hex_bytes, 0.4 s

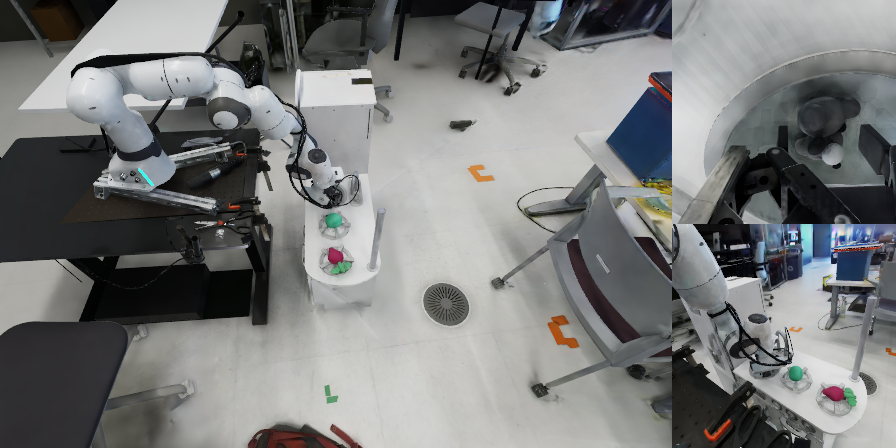R -45 1162 1006, 9 97 21, -85 -3 53, 59. Camera 1137, -1 80 60, 100 1 0

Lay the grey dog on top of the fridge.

7FC80285A800800800541
